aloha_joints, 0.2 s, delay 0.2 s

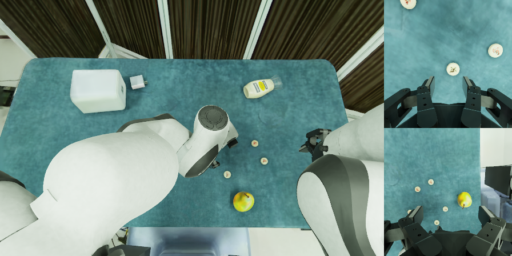R joints 0 -41 -1 -152 0 113 46, 339 -252 320, 3 0 -100, -100 2 -3, 85. L joints -27 16 -6 -137 3 153 -24, 422 -24 61, 0 0 -100, -83 -55 0, 45. Camera 204 10 854, 37 3 -93, 9 -100 1
[-0.464, 0.288, -0.108, -2.389, 0.059, 2.677, -0.417, 0.52, 0.006, -0.714, -0.017, -2.656, -0.007, 1.973, 0.802, 1.00]

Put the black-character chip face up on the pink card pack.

[-0.521, 0.312, -0.071, -2.361, 0.044, 2.675, -0.644, 0.52, 0.006, -0.714, -0.017, -2.656, -0.007, 1.973, 0.802, 1.00]
